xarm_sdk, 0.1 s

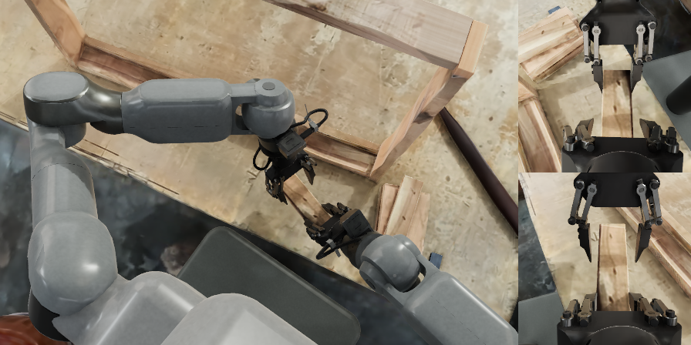R 356 23 85, 15 53 -84, 96 -26 1, 46. L 373 77 99, -12 -42 -90, -96 28 0, 70. Camera 108 -7 1310, 20 14 -97, 57 -82 0
right.set_servo_cartesian([356.3, 22.7, 85.2, 179.6, -33.1, 75.0])
right.set_gripper_position(435)
left.set_servo_cartesian([373.5, 76.8, 98.7, -180.0, -25.7, -106.5])
left.set_gripper_position(663)

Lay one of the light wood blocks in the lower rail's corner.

right.set_servo_cartesian([355.4, 23.8, 84.5, 180.0, -33.3, 74.6])
right.set_gripper_position(4)
left.set_servo_cartesian([372.9, 73.6, 89.6, -180.2, -25.3, -106.8])
left.set_gripper_position(282)
